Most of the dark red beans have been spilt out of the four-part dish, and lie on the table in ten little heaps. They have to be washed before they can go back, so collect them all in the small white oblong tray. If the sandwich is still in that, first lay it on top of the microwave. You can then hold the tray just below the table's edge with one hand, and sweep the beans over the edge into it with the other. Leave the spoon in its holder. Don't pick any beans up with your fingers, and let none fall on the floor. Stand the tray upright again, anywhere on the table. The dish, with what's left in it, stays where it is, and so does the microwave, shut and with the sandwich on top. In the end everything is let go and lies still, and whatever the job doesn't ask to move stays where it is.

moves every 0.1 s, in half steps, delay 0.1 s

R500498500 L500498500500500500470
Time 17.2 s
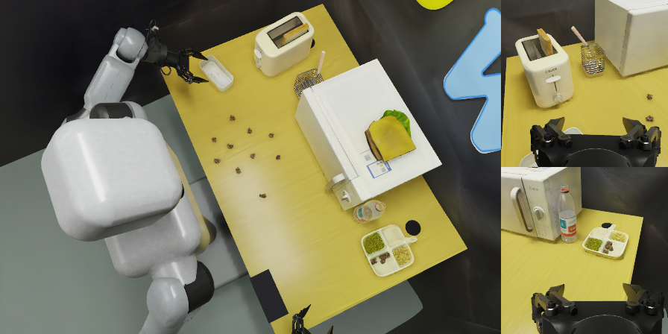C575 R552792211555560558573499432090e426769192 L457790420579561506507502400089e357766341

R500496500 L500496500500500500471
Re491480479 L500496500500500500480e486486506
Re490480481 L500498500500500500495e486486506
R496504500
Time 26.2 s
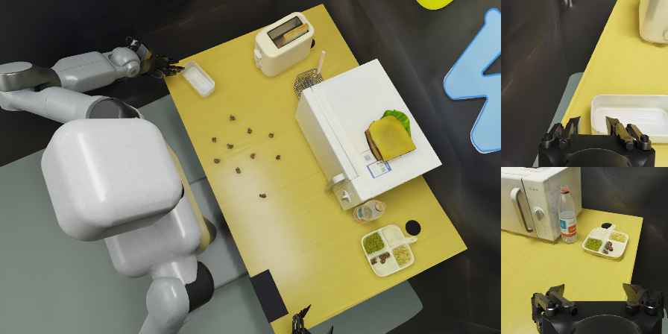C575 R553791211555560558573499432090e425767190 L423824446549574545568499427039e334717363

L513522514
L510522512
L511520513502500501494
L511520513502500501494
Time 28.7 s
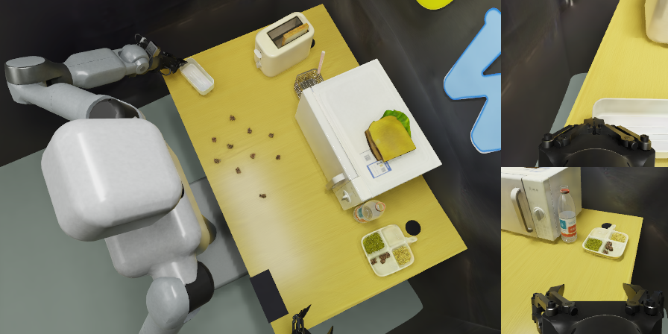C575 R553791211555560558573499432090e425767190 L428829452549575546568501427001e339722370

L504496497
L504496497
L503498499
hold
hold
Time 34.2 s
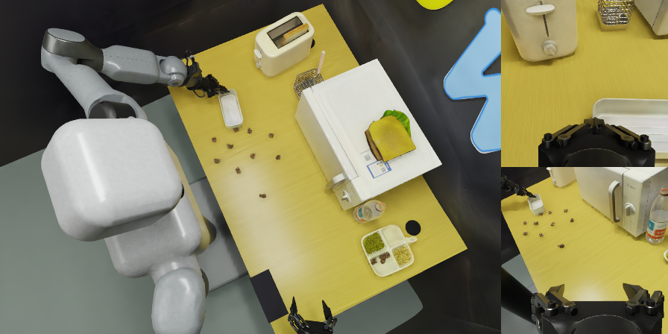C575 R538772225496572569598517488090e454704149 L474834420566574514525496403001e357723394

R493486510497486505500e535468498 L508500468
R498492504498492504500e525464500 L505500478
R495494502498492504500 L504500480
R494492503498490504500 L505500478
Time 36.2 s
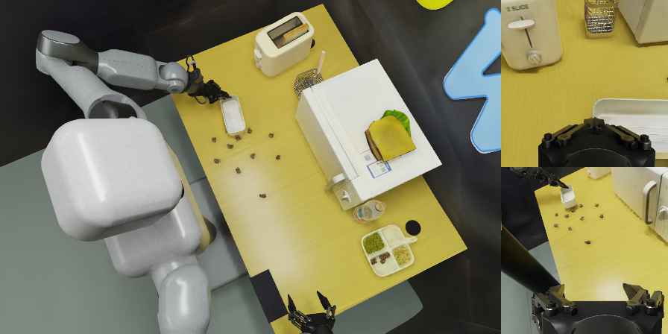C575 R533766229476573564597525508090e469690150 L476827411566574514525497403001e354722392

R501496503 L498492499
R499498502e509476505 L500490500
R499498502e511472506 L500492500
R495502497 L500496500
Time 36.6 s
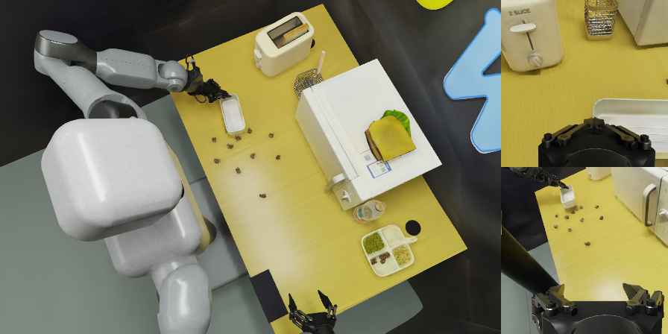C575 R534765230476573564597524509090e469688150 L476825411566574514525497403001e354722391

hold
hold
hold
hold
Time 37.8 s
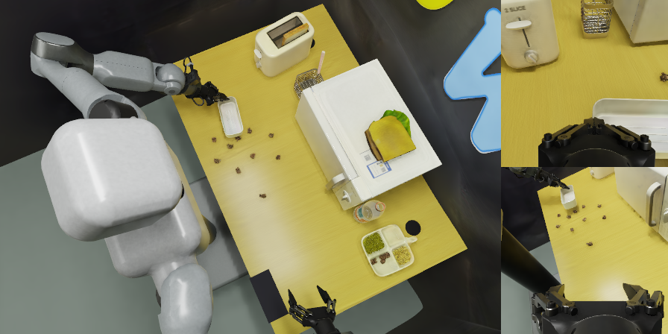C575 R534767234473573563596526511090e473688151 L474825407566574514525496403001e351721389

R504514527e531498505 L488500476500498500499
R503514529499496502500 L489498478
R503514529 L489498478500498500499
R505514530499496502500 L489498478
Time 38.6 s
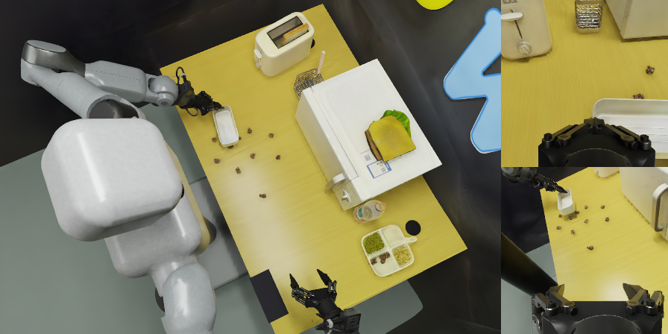C575 R535771244469573561595528515090e483692152 L469825398566574516527496404001e346721383

R504514522 L490498481
R506514528499498502500 L487500473500498500499
R504514527501498503500 L488500476
R505514530502496501500 L488500476
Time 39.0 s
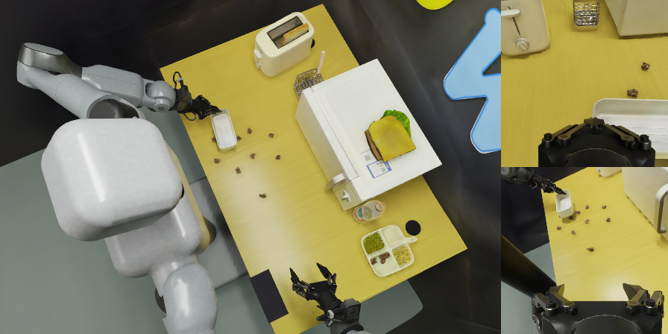C575 R536774249467573561594528517090e487694153 L467825394565574517529497404001e344720380

R504514527 L488500476500498500499
R504516527 L486500475
R504514522500498500500 L489500478
R500514525502496501493 L490500481500498500499
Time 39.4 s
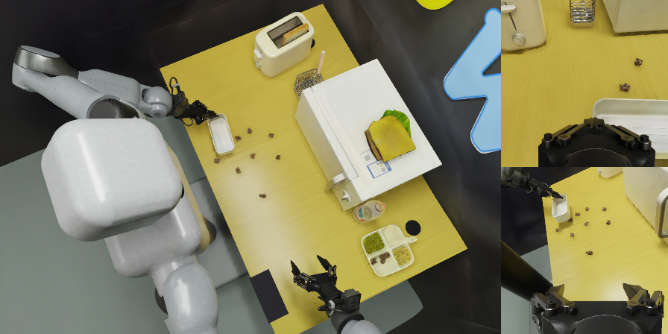C575 R536777255466572560594528519090e492697155 L464825388565574518530497405001e342719377

R502514526502496501493 L489500478
R502516526501498503495 L489500474498498499499
R502518526501498503500 L488500476
R499518527 L487500477500498500499
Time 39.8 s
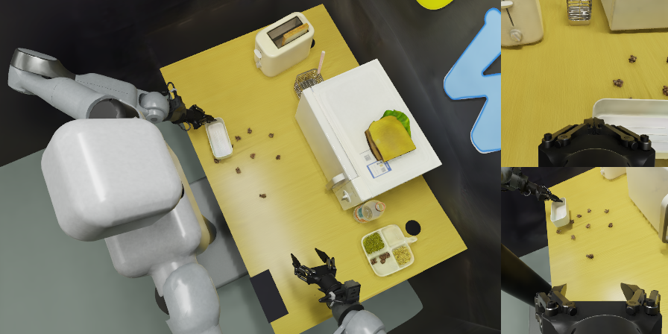C575 R536779259464571561593529521084e496700156 L462825384565574518531496405001e340719375

R499518527502498501500 L486500475
R499518527 L486500475500498500499
R502516522502498501500 L488500480
R500516521502498501493 L491500479
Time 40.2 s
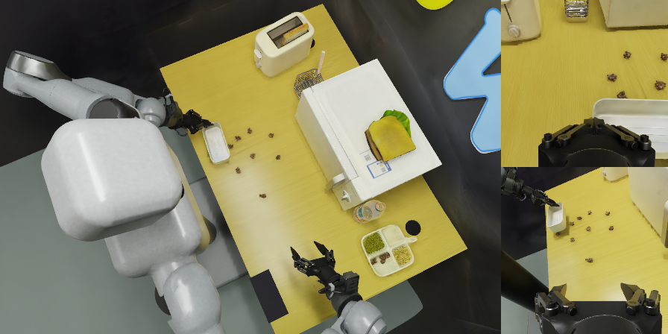C575 R536781264463570561593529523084e500703158 L459825380565574519532496405001e339718372

R499518522503498499493 L489500478500498500499
R498518526503496499495 L488500476
R498518526504498502500 L488500476500496500499
R499518527504498502500 L487500477
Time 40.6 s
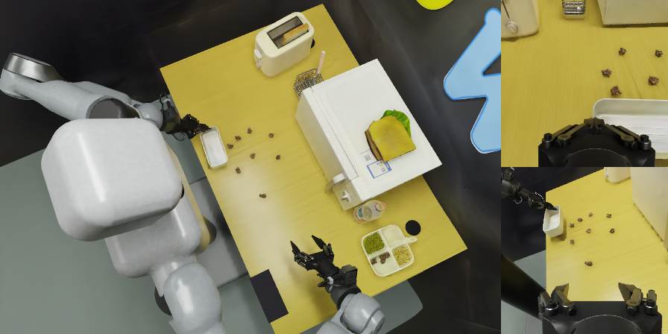C575 R536784269462569562593528525077e503705160 L457825375564574520533496406001e337717370

R498520526 L488500476
R498518526503498499500 L487500477
R498516521 L490500481
R499518520504498502491 L490500481500498500499
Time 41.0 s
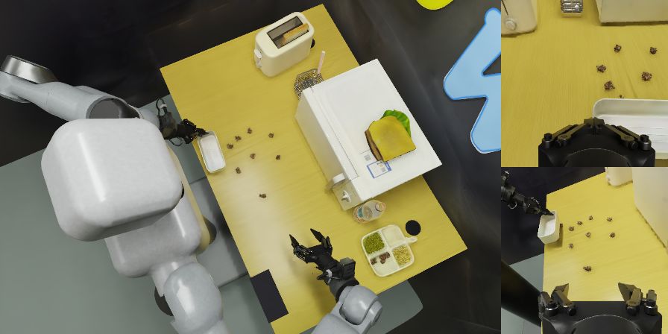C575 R536787275461567563592527527077e506709162 L454825370564574520534496406001e336716367

R498520521504498500491 L491500479
R496522525504498500494 L488500476500498500499
R493518526 L487500477
R496520525504498502500 L487500477500498500499
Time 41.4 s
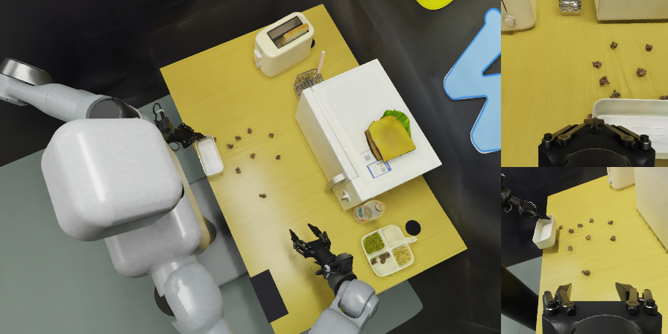C575 R535790279460566564592526530069e508711164 L452825367564574521535496406001e335715365

R496520525504498500500 L487500477
R496520525504498500500 L488500476500496500499
R495514518 L491500484
R496516516504500500490 L493500483
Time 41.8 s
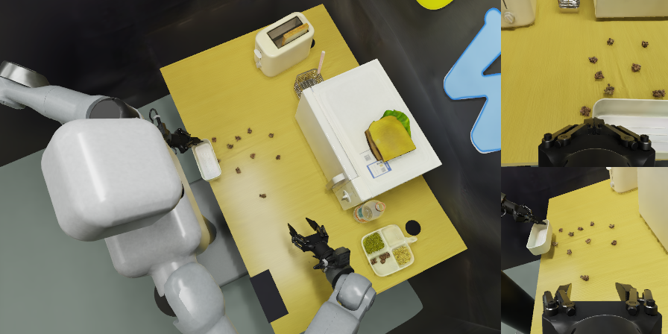C575 R534793284459563566591526532069e511714166 L449825362564574523537496407001e334714362

R496518520504500500490 L491500482
R492522523504500502493 L487500477
R493520526506498501500 L487500477500498500499
R492520523506498501500 L487500477
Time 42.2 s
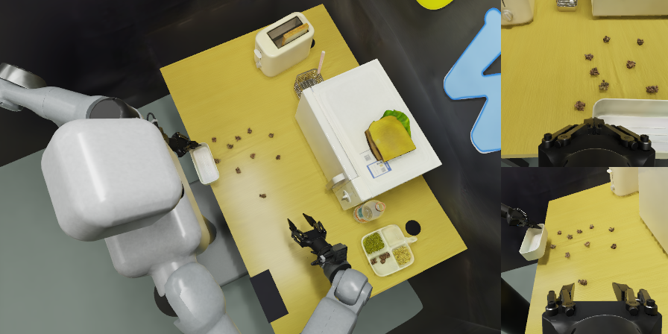C575 R533796288459561568591524533060e513716168 L448825358564574523537497407001e333714360

R494522524506500501500 L488500476498498499499
R493520521 L488500480
R491520520504498500488 L488502480500498500499
R492520523507498499489 L486502479
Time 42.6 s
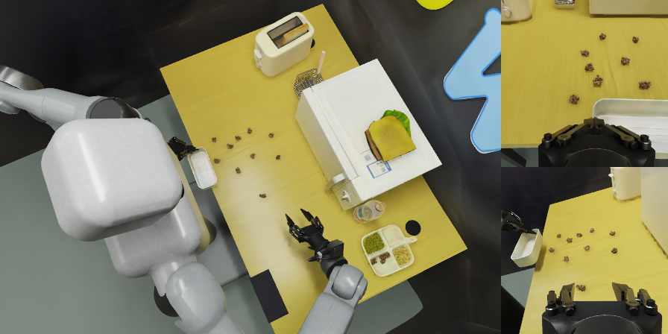C575 R532799292459558570591522535058e514719170 L446825354564573523538496408001e332713358

R491524520506500501492 L485504476499496502499
R491524520506500501500 L484506478
R491522522507498499500 L487504477
R491522522 L486504479
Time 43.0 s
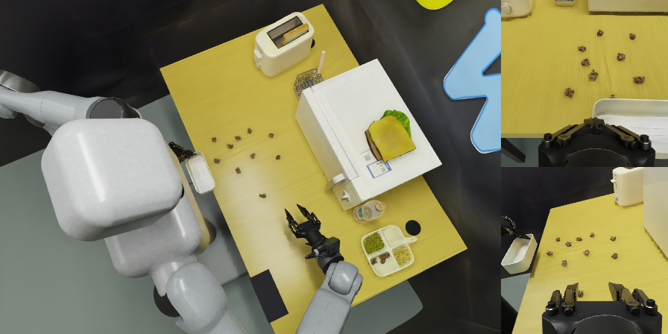C575 R531803297458555573591520537048e516722172 L443825349563574524540496408001e331713355

R494518515502500501500 L488504485
R493516517504500500489 L489508487500498500499
R492520519507500499489 L490512485
R489524521507500499493 L489518483
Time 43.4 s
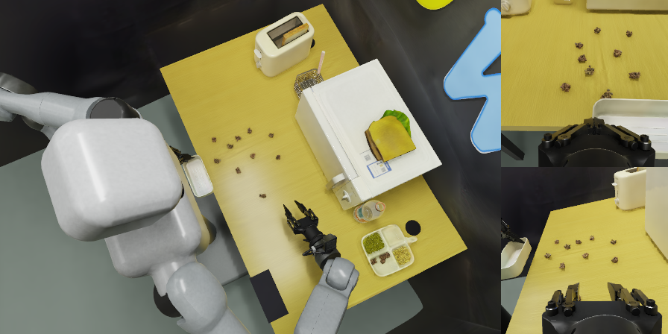C575 R529806300458552574591518538042e517725174 L441826346563574524541496409001e330713352

R489524521506500501500 L491516484502498501499
R489522521506498501500 L489516483
R491522520504498500500 L491514484
R491522520505500498489 L491520491
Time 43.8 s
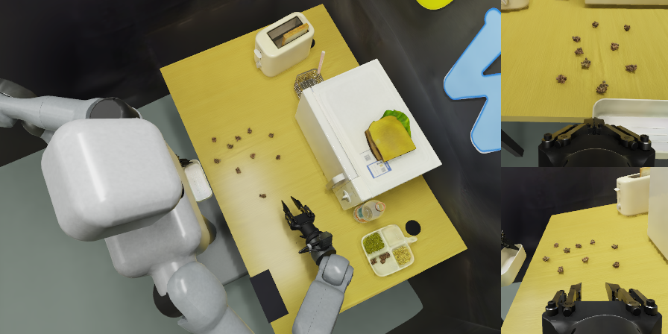C575 R527810305458548577590515540038e518729177 L439829342563574525541496409001e330715349

R491522522507500499490 L494524494500498500499
R488524519506498501493 L497526494
R489524521507498499500 L497526494
R491524522507500499500 L497526494
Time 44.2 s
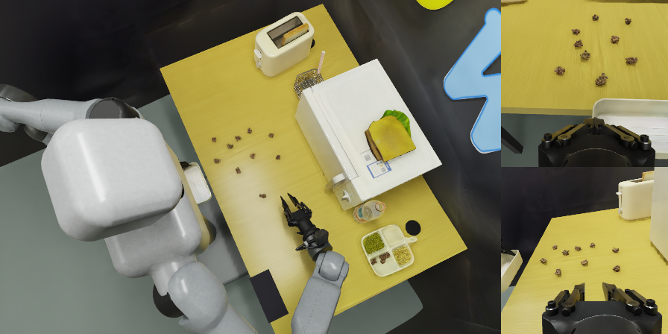C575 R526813309457544579590512542029e518733179 L438833341562574526542496410001e330717347

R492520516 L496518495
R493520514504500500491 L499518497
R492518519507500499491 L501522498
R489524521506500501494 L500526500
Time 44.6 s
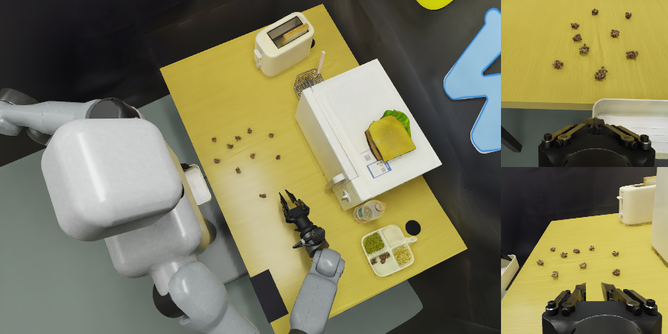C575 R524816313458541581590510542024e519737182 L438837340562574526542496410001e331720345

R488524523506498501500 L498528499
R490522519504498500500 L498524499
R490522519505500498491 L498524499
R491522522507500499491 L500526500
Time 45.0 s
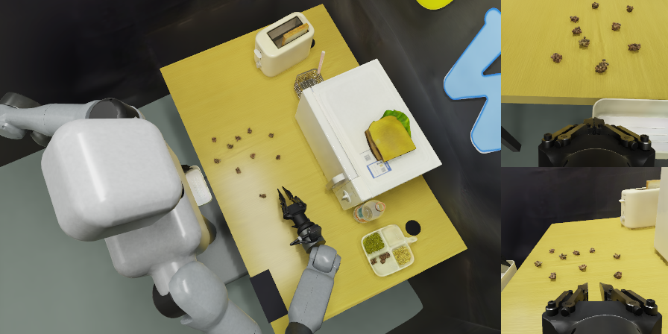C575 R523819317457537583590507543019e519741185 L438842340562574526542496409001e331724344

R487524520506498501494 L500528500
R489524521506498501500 L500526500
R492518516 L498518499
R490518515503500499495 L498520499
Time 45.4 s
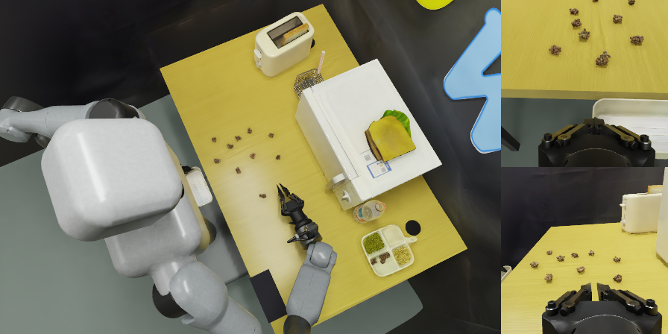C575 R521823321457532584589505544012e519746190 L438847340562574526542496409001e332728343

R490520519505500498495 L500524500
R489524521507498499500 L500526500
R490522519506498501500 L498524499
R490524519504500500500 L502522501
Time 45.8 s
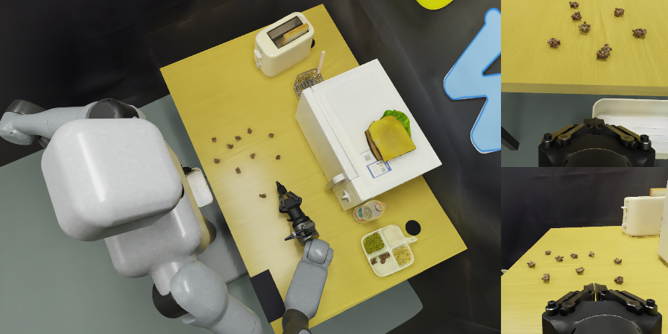C575 R520825324456529585589502545005e519749193 L438851340562574526542496409001e333731342

R491524518 L507520504
R489524517503500499500 L511518506
R493520512 L508514502
R493522510502500501495 L508508502
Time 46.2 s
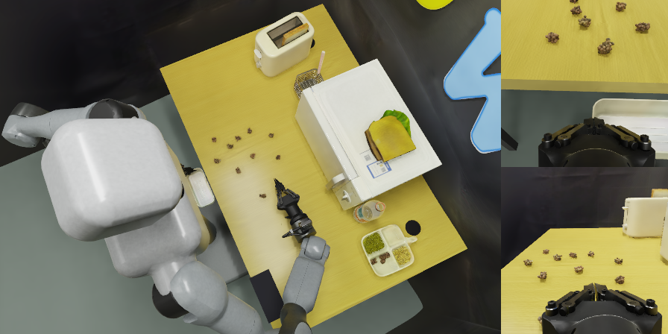C575 R518830328457527586589500545005e518753197 L440855341563574526542496409001e334734341

R495520509502500501495 L510504503
R494522508 L512502504
R494520508 L512502504
R494516506 L510500503
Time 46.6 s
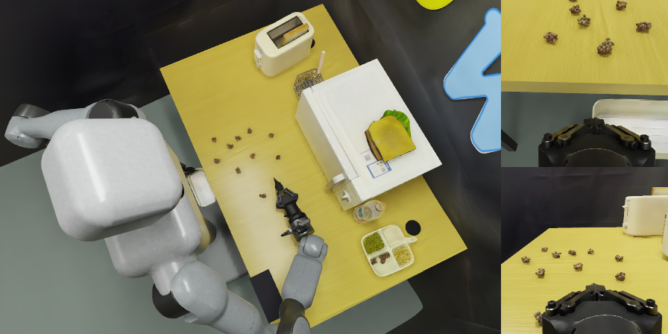C575 R518832329457526586589500545000e518755199 L441855341562574526542496409001e335736341

R495514504 L510500498
R496514503 L510500494
R496514503 L510498494
R495514504e486518509 L509498496
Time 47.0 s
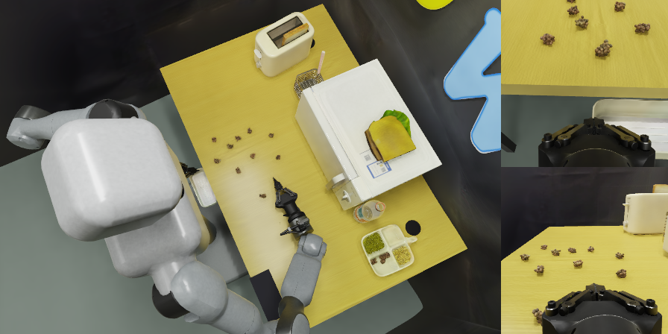C575 R517835330457526586589500545000e517757201 L443856341562574526542496409001e336737341

R495514504e485520508 L509498496
R497510505 L507500495
R498512504 L506500494
R501512503 L506500494
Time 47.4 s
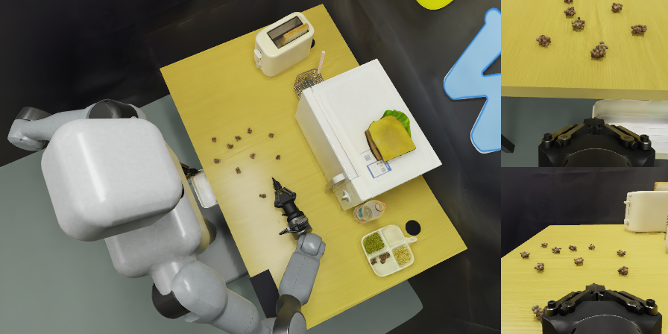C575 R516837331456526586589500545000e515759202 L444855340562574526542496409001e336738340

R500512504 L504500493
R498512504 L504500493
R496510503 L503500495
R497512501 L505500496
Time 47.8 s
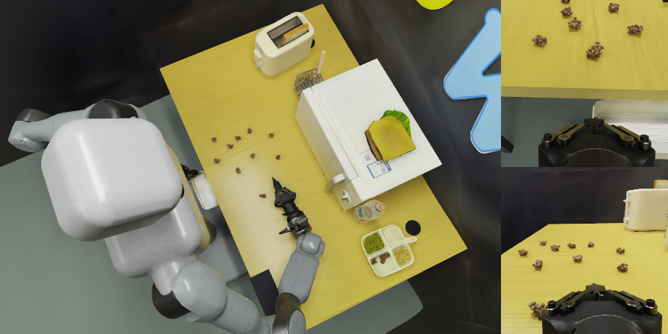C575 R516838331457526586589500545000e515761203 L445855338562574526542496409001e336738339

R497512501e487516507 L506500494
R497512501e486516506 L506500494
R501506503
R500506500
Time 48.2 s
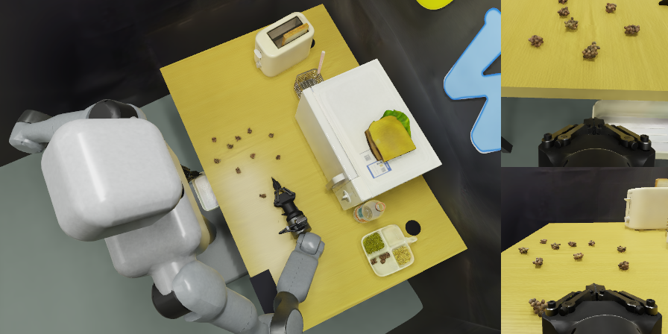C575 R516840332456525586589500545000e513762203 L446855337562574526542496409001e336739338

R501506498
R501506498
R501506498
R501506498
R499504497
R499504497
R499504497
R499504497
R499504497
R499504497
R499504497
R494504499500508500500
R487504500500516500500
R463502496499514502500
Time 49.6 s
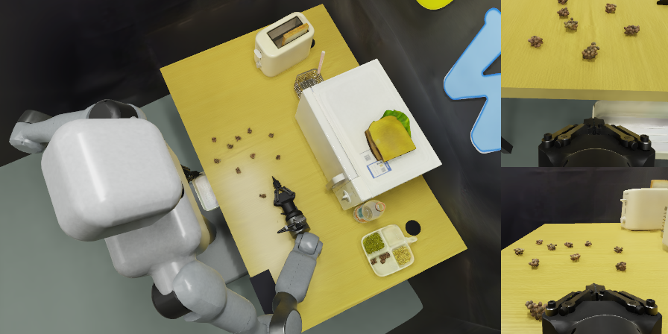C575 R517840333463525589592499539000e512763201 L446855337563574526542496409001e336739338

R446502496499512502500
R430502499
R421502499
R420502501
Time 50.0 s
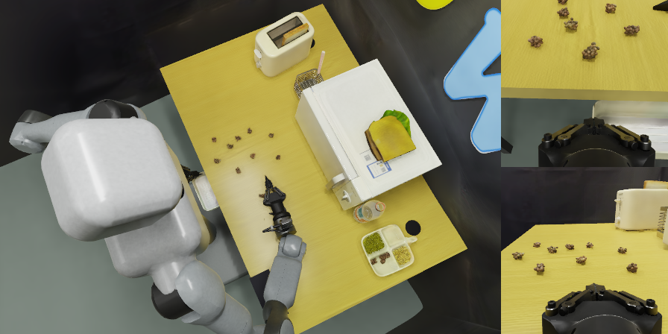C575 R506839334468525591594499533000e507763196 L446855337563574526542496409001e336739338

R422502502
R422502502
R422502502
R423502500
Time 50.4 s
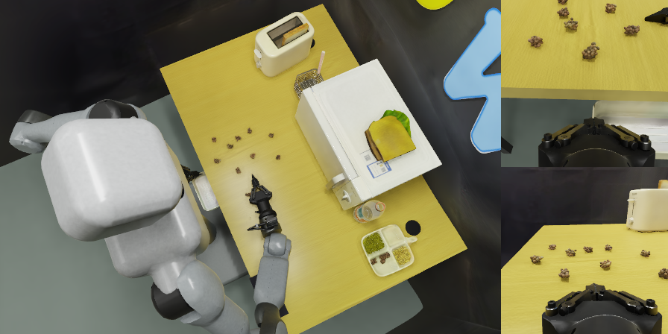C575 R493839335468525591594498533000e504764193 L446855337563574526542496409001e336739338

R425502501
R425502501
R425504501
R428504500498494504500
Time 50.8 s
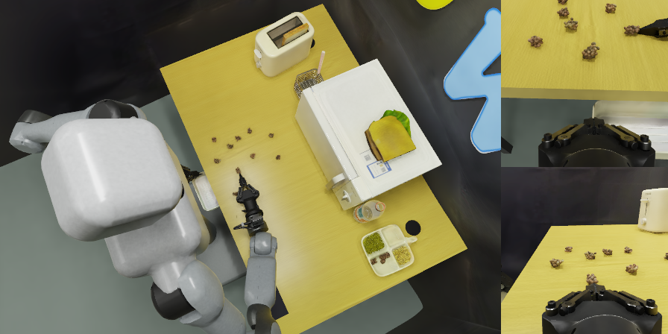C575 R481839336468525592594498533000e500765192 L446855337563574526542496409001e336739338

R428502498498492504500
R435502495499488502500
R436504493499482502500
R442504494497478501500
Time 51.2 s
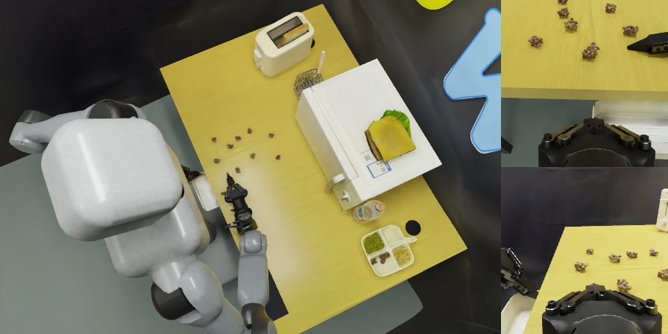C575 R468839336461525588591500541000e499767193 L446855337563574526542496409001e336739338

R449504493498478499500
R453502491500480500500
R455504487500482500500
R459504487500486500500
